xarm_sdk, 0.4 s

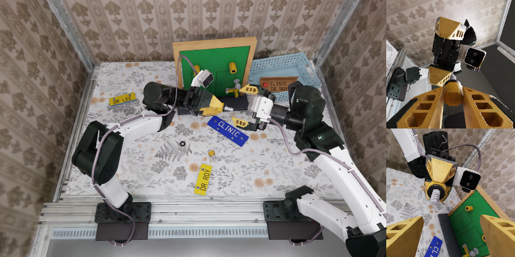R 235 -95 353, 45 88 -17, 79 -30 54, 74. L 225 -34 359, -38 -92 14, -21 23 95, 23. Camera -181 22 950, 49 3 -87, 0 -100 -3
right.set_servo_cartesian([235.1, -94.6, 353.4, 107.4, -55.4, 138.3])
right.set_gripper_position(673)
left.set_servo_cartesian([224.8, -34.2, 359.4, 81.4, -16.0, -19.9])
left.set_gripper_position(212)

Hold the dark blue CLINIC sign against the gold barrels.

right.set_servo_cartesian([249.8, -100.1, 310.6, 116.9, -59.5, 130.2])
right.set_gripper_position(729)
left.set_servo_cartesian([224.8, -34.2, 359.4, 81.4, -15.9, -19.8])
left.set_gripper_position(0)
